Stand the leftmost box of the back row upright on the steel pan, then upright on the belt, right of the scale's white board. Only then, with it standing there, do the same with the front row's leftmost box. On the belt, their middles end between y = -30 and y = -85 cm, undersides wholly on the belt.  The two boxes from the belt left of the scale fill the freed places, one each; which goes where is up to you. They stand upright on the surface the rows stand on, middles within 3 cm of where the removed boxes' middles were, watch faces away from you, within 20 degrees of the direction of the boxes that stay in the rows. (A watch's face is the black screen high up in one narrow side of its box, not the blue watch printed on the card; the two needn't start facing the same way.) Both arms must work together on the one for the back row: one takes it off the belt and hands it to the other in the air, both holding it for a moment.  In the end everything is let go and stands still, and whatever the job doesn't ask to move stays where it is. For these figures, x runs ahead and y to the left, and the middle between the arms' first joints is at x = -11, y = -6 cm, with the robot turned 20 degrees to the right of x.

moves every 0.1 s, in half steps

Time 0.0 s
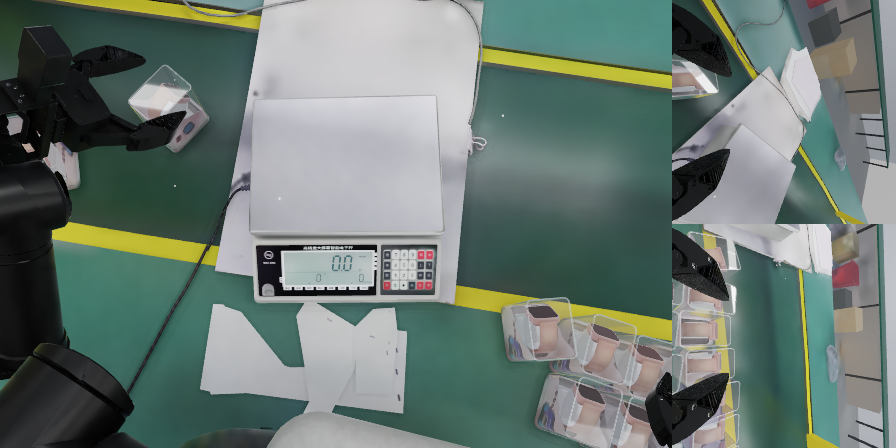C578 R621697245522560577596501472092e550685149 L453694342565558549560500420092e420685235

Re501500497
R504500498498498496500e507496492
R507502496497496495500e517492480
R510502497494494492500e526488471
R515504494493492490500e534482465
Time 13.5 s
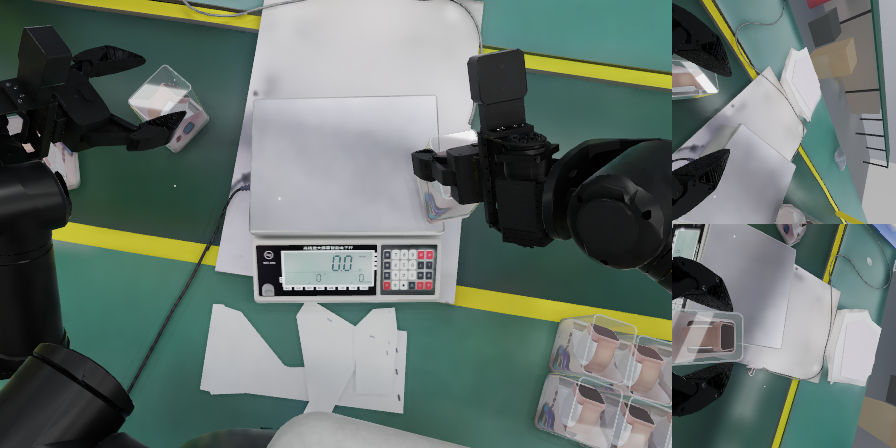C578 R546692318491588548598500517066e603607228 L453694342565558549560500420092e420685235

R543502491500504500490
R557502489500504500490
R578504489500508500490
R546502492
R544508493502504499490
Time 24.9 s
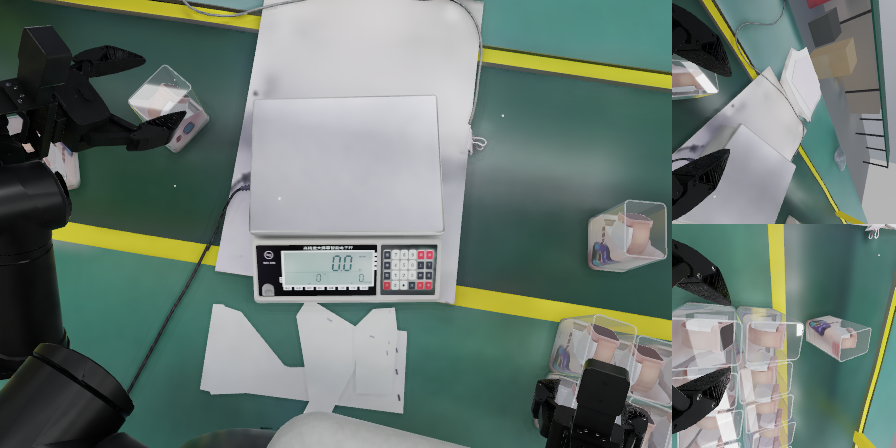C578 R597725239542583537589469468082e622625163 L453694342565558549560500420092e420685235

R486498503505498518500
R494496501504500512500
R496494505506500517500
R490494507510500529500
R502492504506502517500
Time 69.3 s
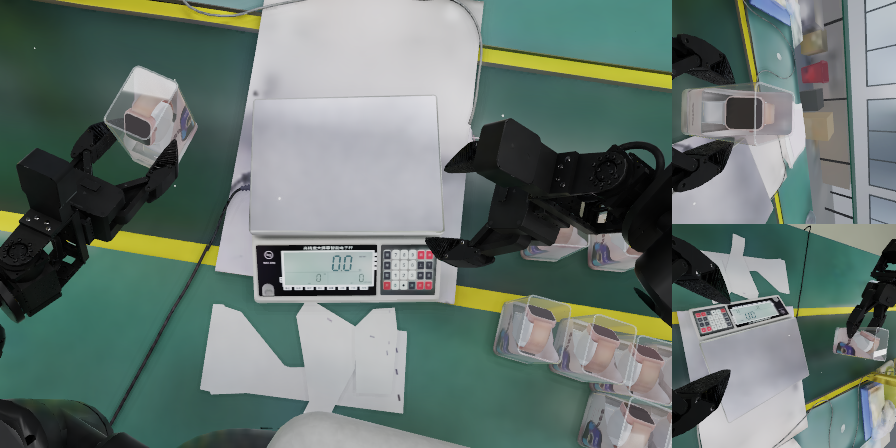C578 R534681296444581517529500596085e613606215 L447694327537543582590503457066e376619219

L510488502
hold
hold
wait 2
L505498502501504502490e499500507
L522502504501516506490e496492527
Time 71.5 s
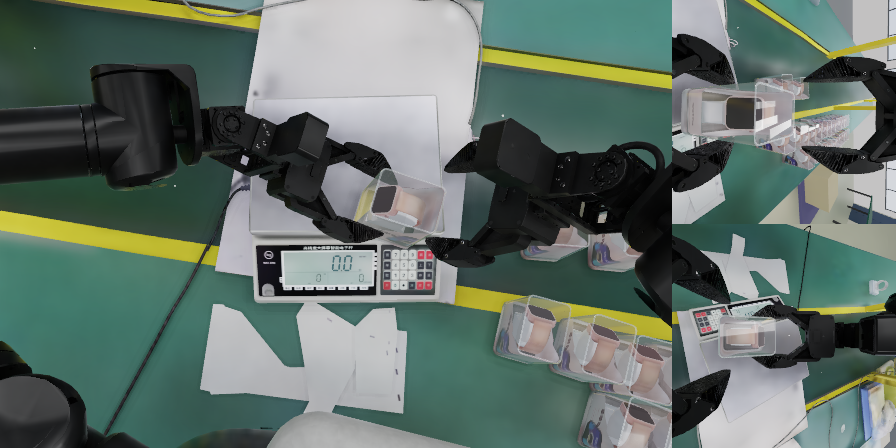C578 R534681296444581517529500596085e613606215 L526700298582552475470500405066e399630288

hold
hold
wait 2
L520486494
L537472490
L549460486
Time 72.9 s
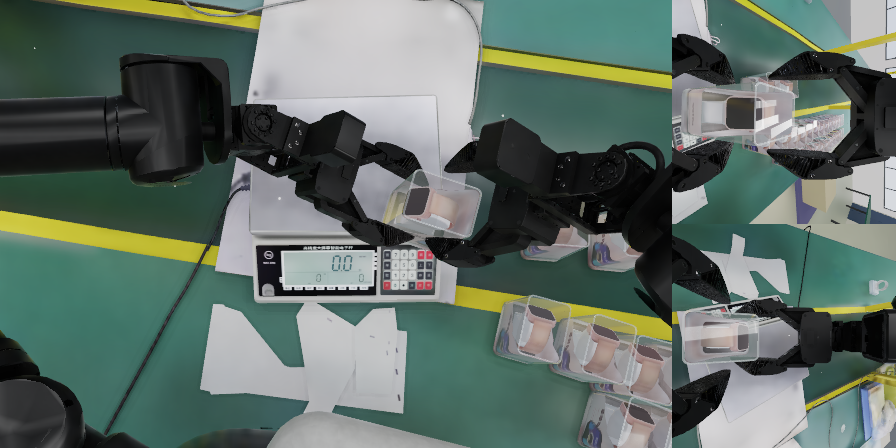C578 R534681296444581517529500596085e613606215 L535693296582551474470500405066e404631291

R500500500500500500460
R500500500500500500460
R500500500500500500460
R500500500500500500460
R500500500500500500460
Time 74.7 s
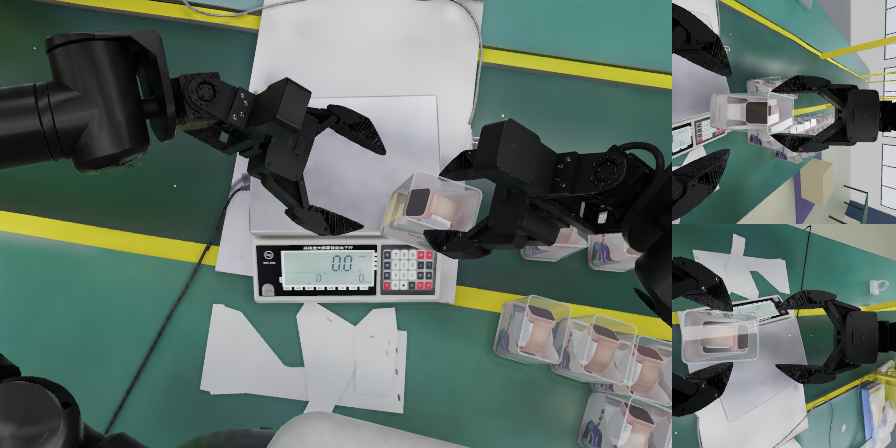C578 R534682295444581517529500596066e613606215 L520683300582551473469499405093e394622284

L456472516
L487494509
L499502498
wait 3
R506500486498506501490
R510500472498514501490
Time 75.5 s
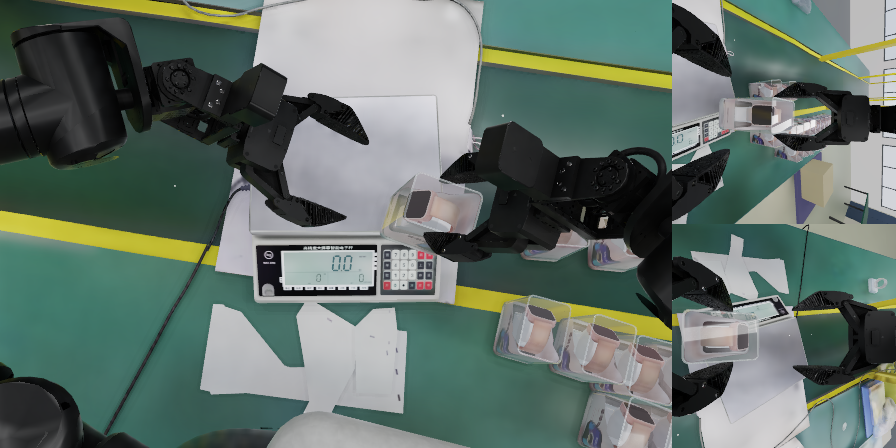C578 R535682294445581518533501594066e614606213 L517680301582551474470500405093e391619281

R518502452497522499490
R521502435499528498490
R516502447499520498490
R514510448497520499490
R520520443497528499490
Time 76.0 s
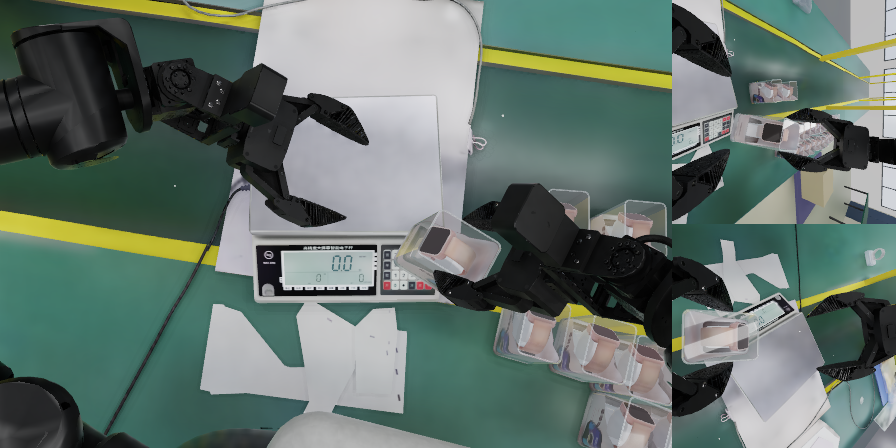C578 R539683283450582528551501586066e619606201 L517680301582551474470500405093e391619281

R517522446497522499490
R516524447497520499490
R519528441497526499490
R515528445496522500490
R514528444496522500490
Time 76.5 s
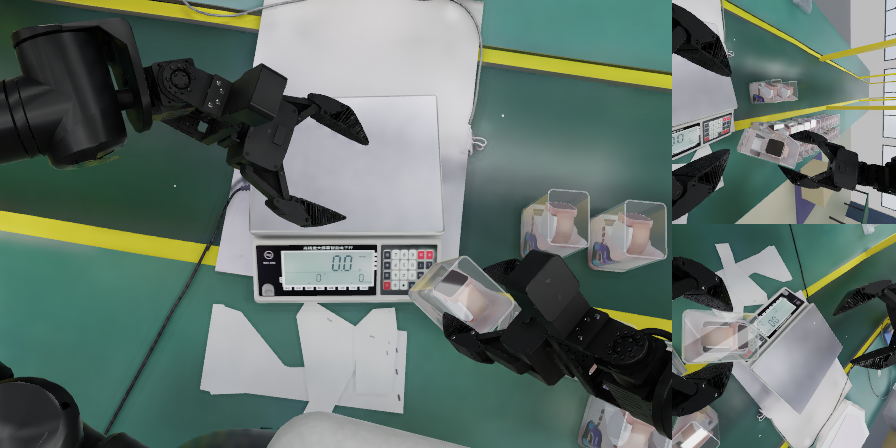C578 R545689269460583538571502570066e623610186 L517681301582551474470500405093e391619281

R518530439496528500490
R512528444496522500490
R512528444496522500490
R515530438496528500490
R511528443496524500490
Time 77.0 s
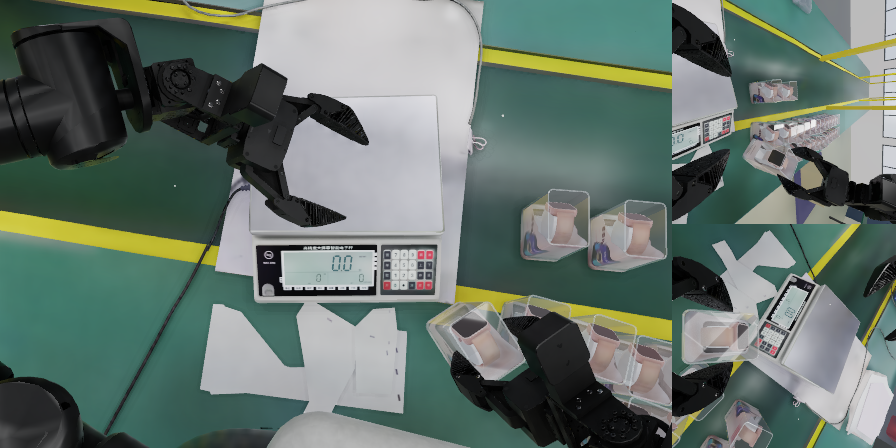C578 R550696256471584545586502551066e624615171 L517681301582551474470500405093e391619281

R509526444496522502490
R515530438496528502490
R511528443494524501490
R511528443496522500490
R518530439497528499490
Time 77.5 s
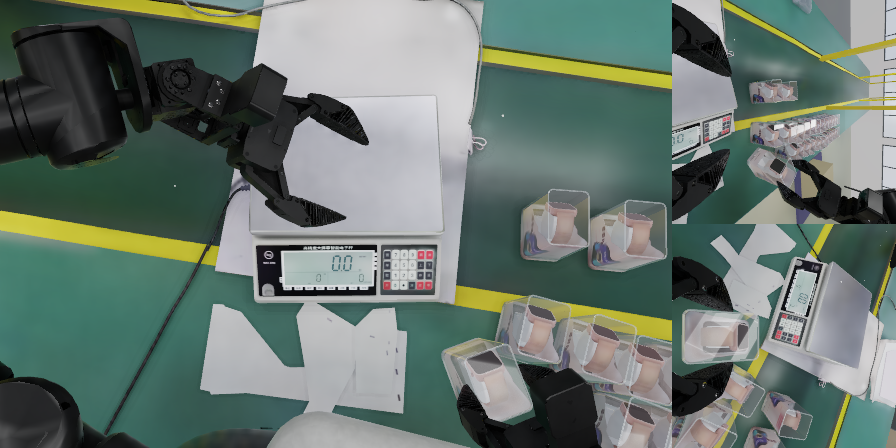C578 R555702243483585550595502530066e621618155 L517681301582551474470500405093e391619281

R512528444494524501490
R524526459495524503490
R546526467496530502490
R535522471496522500490
R538520483496522500490
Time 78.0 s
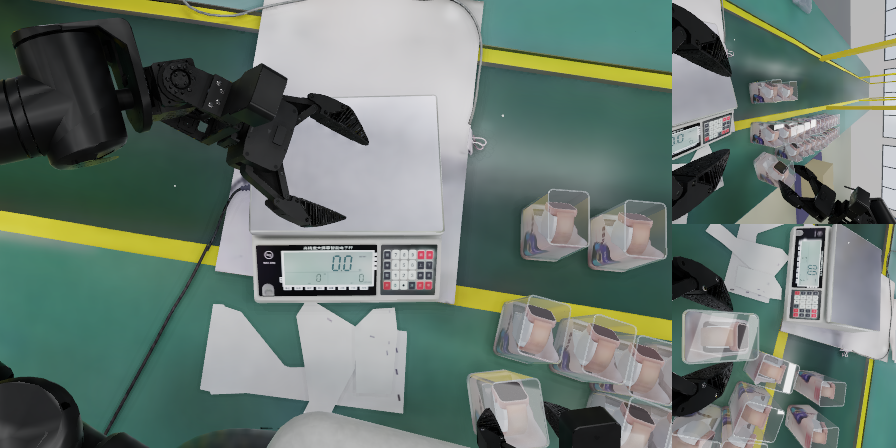C578 R564707235494587550600503508066e615619141 L517681301582551474470500405093e391619281

R555520490497528499490
R554520488497524499490
R552522487496524500490
R562524489496530500490
R553520489497524499490
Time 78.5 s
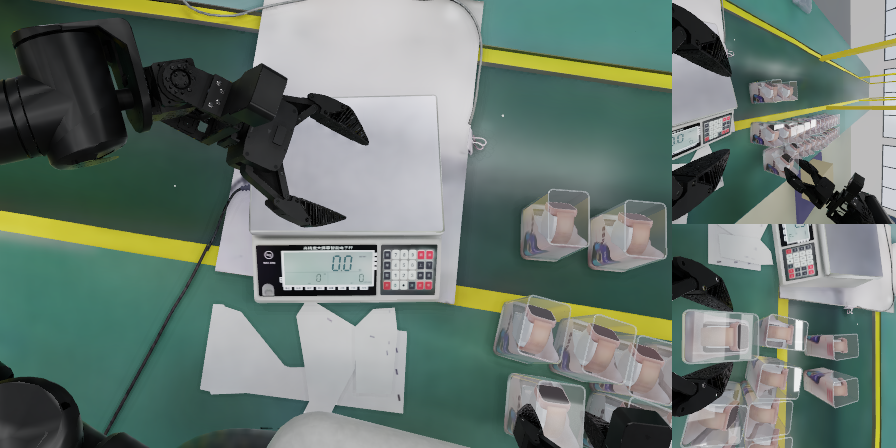C578 R579712234506588548599502484066e612618135 L517681301582551474470500405093e391619281

R546528490497520499490
R546532492497520499490
R542534490496518500490
R519520493498508501490
R509522495
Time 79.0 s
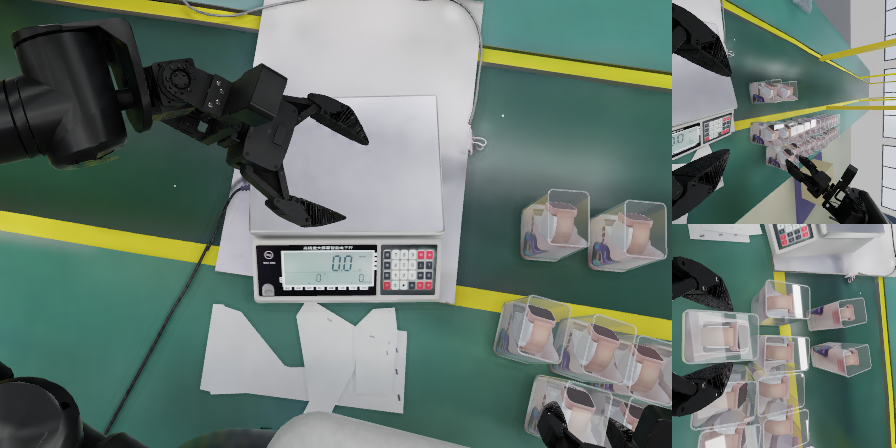C578 R589718233513588546596501472066e612618135 L517681301582551474470500405093e391619281

R508526498498502501490
R507528496
R504524498
R503520496
R503516496500502500490
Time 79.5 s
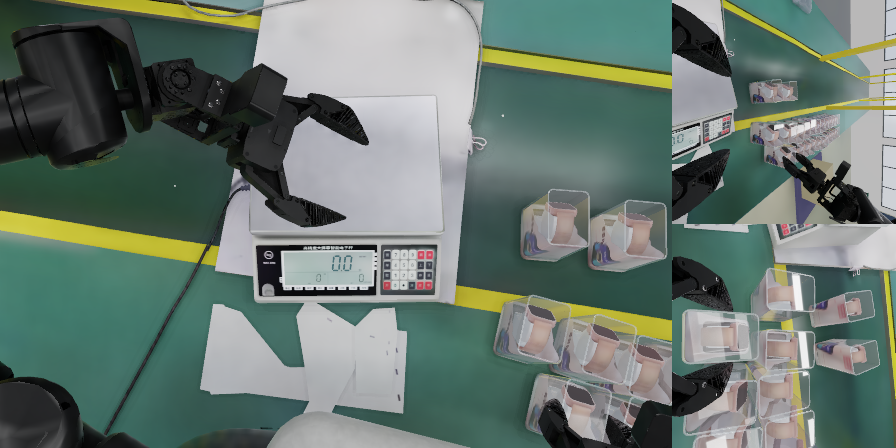C578 R591723233514588545595501470066e614619138 L517681301582551474470500405093e391619281

R501510497
R497512495
R498512496
R498514496
R496510497
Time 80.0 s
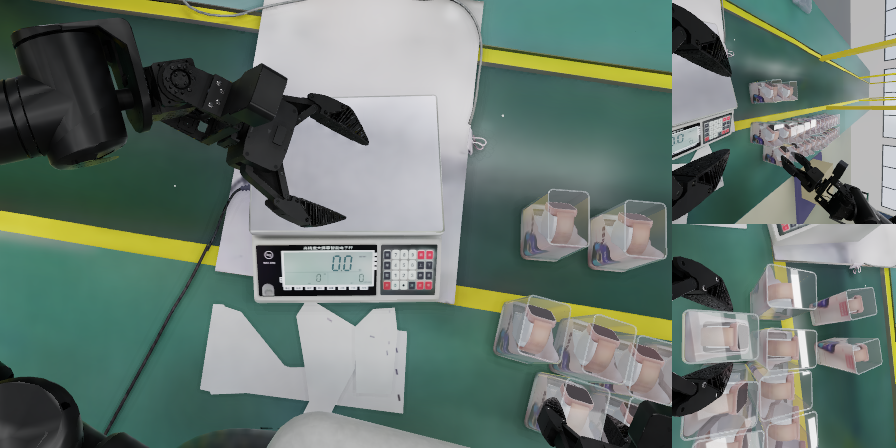C578 R591725233514588546595501470066e614620139 L517681301582551474470500405093e391619281

R497510495
R499508494
R499506494
R499506494
R499506494
R499506494
R499506494
R499506494
R499506494
R499504494498500501514
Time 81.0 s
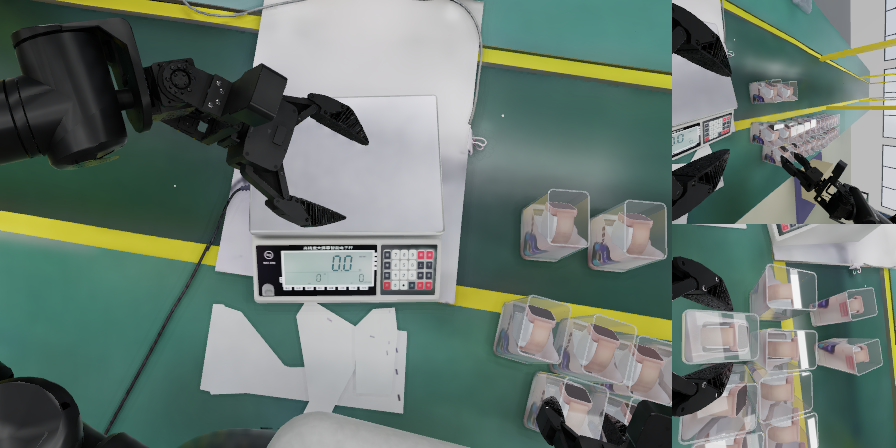C578 R591725234514588546595501470067e614620139 L517681301582551474470500405093e391619281

R499504494498500501510
R499488494498500501508
R499472494
R504436507
R503410514
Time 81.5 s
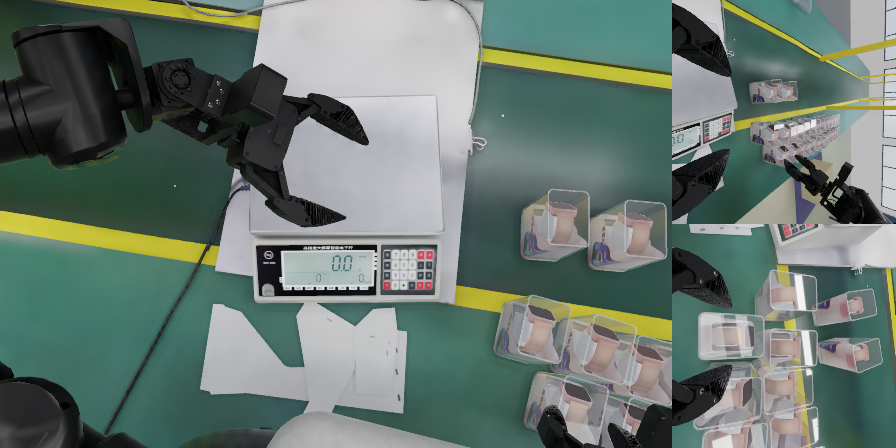C578 R590719231513589543595501469075e612618135 L517681301582551474470500405093e391619281

R507398530
R508400538
R507438530
R505474518
R497496504
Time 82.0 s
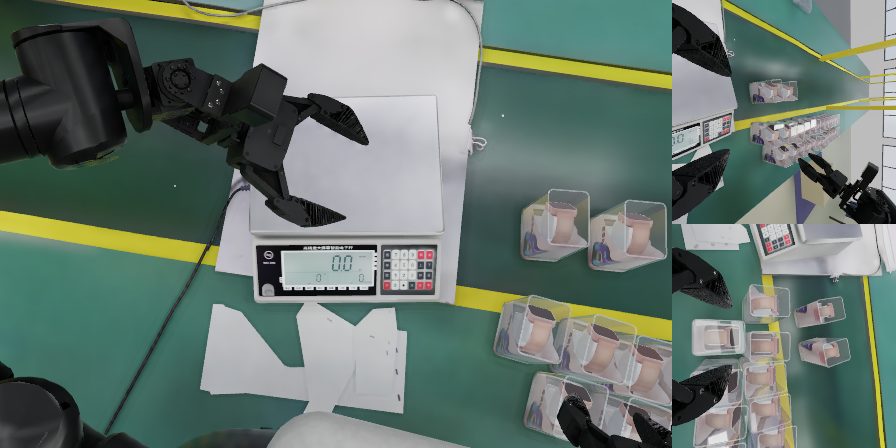C578 R592704236514588545595501469075e611617133 L517681301582551474470500405093e391619281

R497496504
R499496503
R499496503
R499496503
hold
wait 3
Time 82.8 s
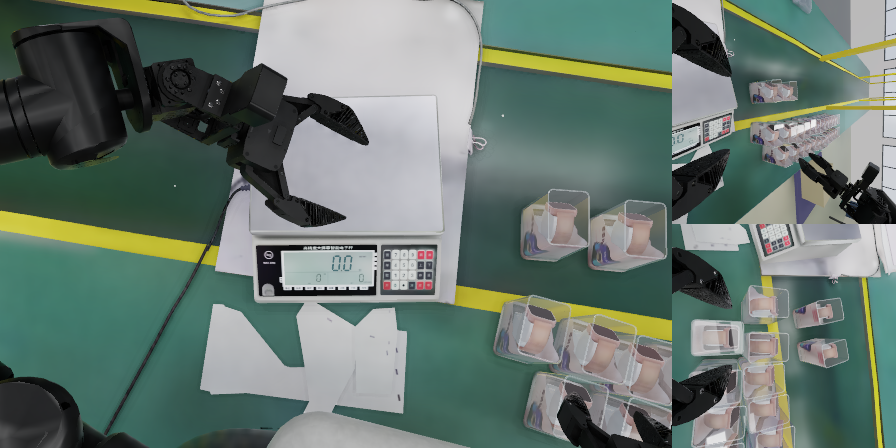C578 R592704236513588545595501470075e611617133 L517681301582551474470500405093e391619281

hold
hold
hold
hold
hold
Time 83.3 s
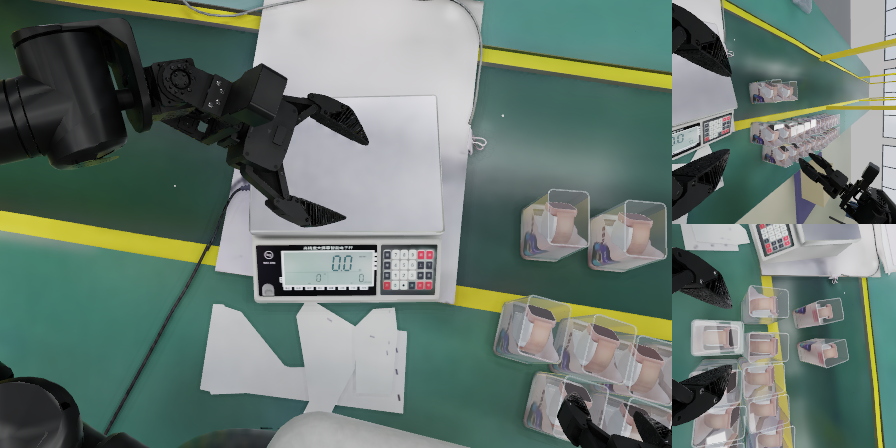C578 R592704236513588545595501470075e611617133 L517681301582551474470500405093e391619281

hold
hold
hold
hold
hold
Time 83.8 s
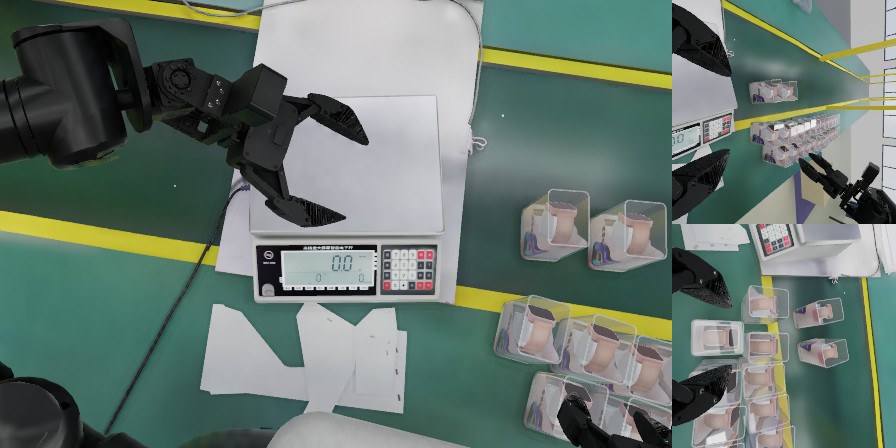C578 R592704236513588545595501470075e611617133 L517681301582551474470500405093e391619281

done
